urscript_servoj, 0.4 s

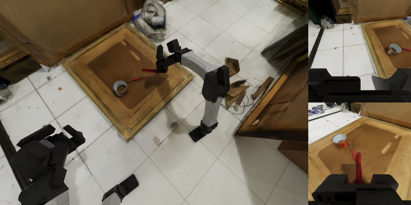R joints -6 120 98 -35 -43 -43, 501 -270 107, 47 63 -62, 78 -63 -4, 16. L joints 1 71 72 -42 0 1, 334 315 236, 75 1 -66, 1 -100 -1, 74. Camera 120 14 780, 28 -19 -94, -55 -84 1
servoj([-0.1035, 2.0881, 1.7032, -0.6036, -0.7433, -0.7469]) # right
rq_move(198) # right
servoj([0.0137, 1.2469, 1.2622, -0.7360, -0.0006, 0.0097]) # left
rq_move(0) # left

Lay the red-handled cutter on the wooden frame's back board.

servoj([0.0763, 2.2535, 1.8452, -0.6106, -0.8076, -0.8322]) # right
rq_move(255) # right
